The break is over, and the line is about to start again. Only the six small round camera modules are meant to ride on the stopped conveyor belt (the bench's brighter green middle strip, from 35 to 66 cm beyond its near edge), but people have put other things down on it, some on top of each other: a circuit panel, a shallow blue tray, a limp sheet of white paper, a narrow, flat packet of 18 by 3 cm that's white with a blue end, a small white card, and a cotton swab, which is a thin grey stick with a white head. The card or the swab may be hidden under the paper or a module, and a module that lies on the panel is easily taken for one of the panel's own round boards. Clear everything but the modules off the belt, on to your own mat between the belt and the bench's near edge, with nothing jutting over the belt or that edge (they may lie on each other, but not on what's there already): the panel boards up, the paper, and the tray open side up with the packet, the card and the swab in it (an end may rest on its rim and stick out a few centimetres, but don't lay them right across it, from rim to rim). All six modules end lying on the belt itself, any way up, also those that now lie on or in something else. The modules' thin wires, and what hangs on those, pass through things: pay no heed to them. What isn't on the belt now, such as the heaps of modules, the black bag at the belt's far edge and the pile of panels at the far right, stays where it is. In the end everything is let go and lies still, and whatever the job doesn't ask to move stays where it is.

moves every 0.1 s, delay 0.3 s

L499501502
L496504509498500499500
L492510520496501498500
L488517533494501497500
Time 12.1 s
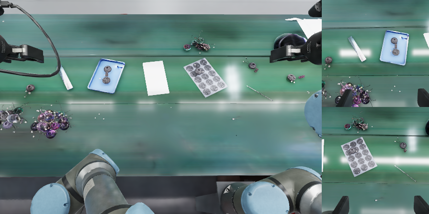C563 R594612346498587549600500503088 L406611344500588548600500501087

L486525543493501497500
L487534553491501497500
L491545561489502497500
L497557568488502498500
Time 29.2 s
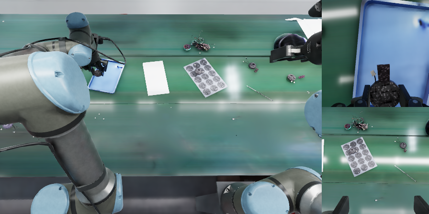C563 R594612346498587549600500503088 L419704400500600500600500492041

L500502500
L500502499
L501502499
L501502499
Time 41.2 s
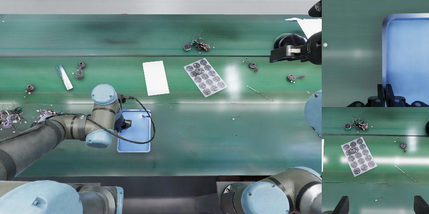C563 R594612346498587549600500503088 L456713327500600500600500501006

L500503500
L500503500
L500504500
L500503500
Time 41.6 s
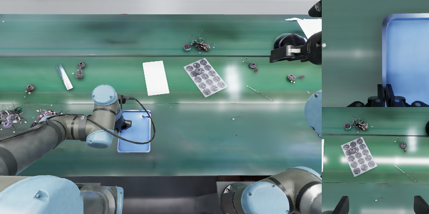C563 R594612346498587549600500503088 L456714327500600500600500501006

L500503500
hold
hold
hold
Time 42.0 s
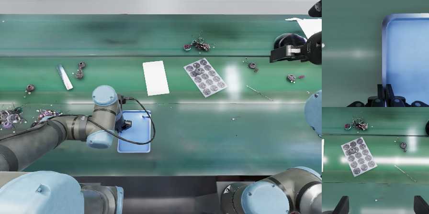C563 R594612346498587549600500503088 L456715327500600500600500501006

hold
L500500500500500500519
L500500500500500500519
L500500500500500500519
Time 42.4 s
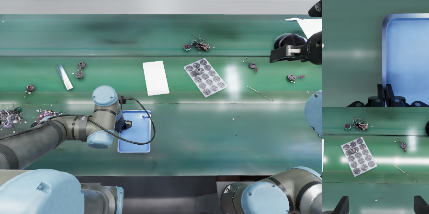C563 R594612346498587549600500503088 L456715327500600500600500501006

L500499500500500500509
L500495500
L500490500
L495481506
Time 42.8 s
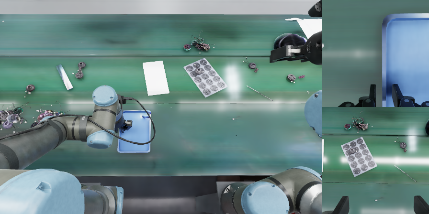C563 R594612346498587549600500503088 L456715327500600500600500501025

L490475511
L491481510
L496491505
hold
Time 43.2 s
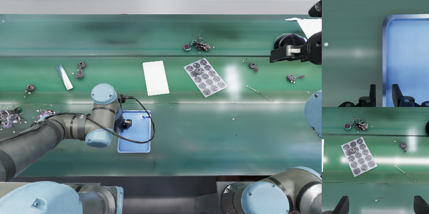C563 R594612346498587549600500503088 L455711327500600499600500501025

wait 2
L497498508501499500500
L489495526500496500500
L476492551500491500500
L460491575500487500500
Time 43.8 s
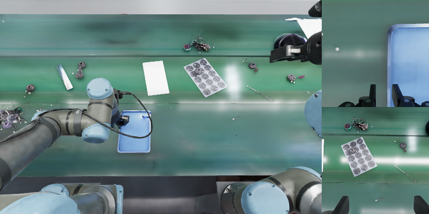C563 R594612346498587549600500503088 L453708329500600500600500501025

L443492591500484500500
L426496601500482499500
L410501601499480499500
L399508594500480500500
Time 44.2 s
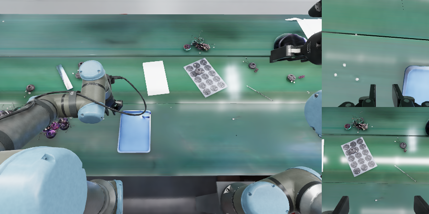C563 R594612346498587549600500503088 L443705349500600500599500512025

L392514583499481500500
L393518568500483500500
L403520551499485499500
L424518534500488500500
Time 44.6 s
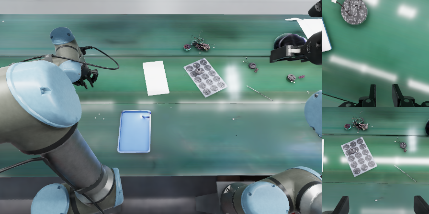C563 R594612346498587549600500503088 L410705385500600500593500536025

L451513520499492500500
L479507508500496500500
L495503502
L501502499
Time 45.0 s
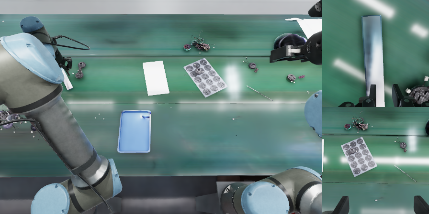C563 R594612346498587549600500503088 L377711403500600500586500552025

hold
hold
hold
hold
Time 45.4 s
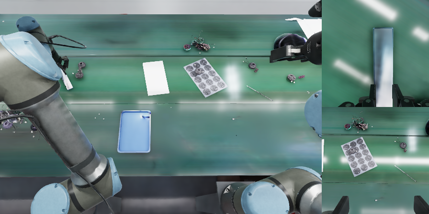C563 R594612346498587549600500503088 L373712404500600500584500554025

L500502499500500500521
L500503499500500500521
L500504499500500500520
L501505499500500500508
L501505499
L501505499
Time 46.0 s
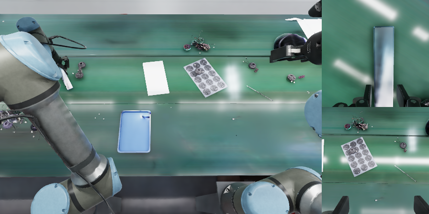C563 R594612346498587549600500503088 L373712404500600500584500554042

L500504500
L500504500
L500504500
L500504500
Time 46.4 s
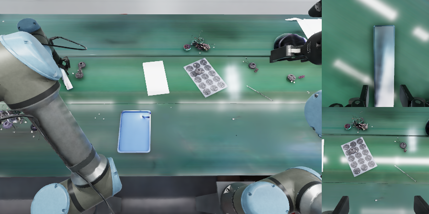C563 R594612346498587549600500503088 L374714404500600500584500554046

L500504500
L500504500
L500504500
L500504500
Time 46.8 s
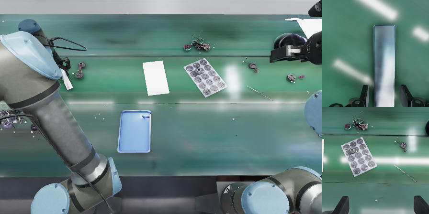C563 R594612346498587549600500503088 L374715404500600500584500554046

L501504499
L501504499
L501503500
L500502500
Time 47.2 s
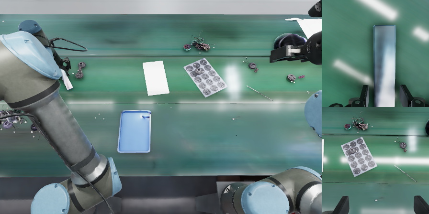C563 R594612346498587549600500503088 L374716404500600500584500554046

hold
hold
hold
L500500500500500500472
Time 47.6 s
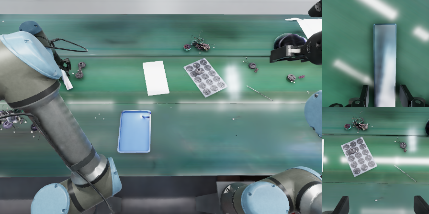C563 R594612346498587549600500503088 L374717404500600500584500554046

L500500500500500500472
L500500500500500500472
L500500500500500500488
L500500500500500500489
L500500500500500500490
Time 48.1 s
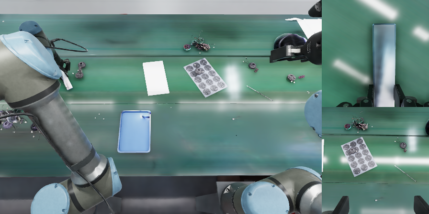C563 R594612346498587549600500503088 L374717404500600500584500554029

L500500500500500500490
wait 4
L500495500
L500490500
L510472492
L519457485
L517466486
L507485494
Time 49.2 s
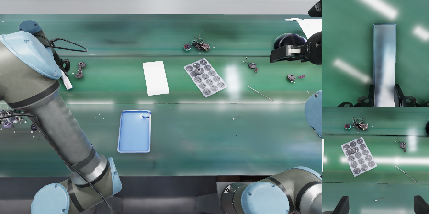C563 R594612346498587549600500503088 L374715403500600500584500554028

hold
hold
L510499498500501500490
L537498490500505500490
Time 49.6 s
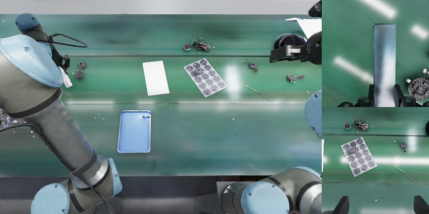C563 R594612346498587549600500503088 L378705400500600500584500554028

L574497477500510500490
L606496460500515500490
L625498440500518500490
L630501420500520500490
L584501443500513500490
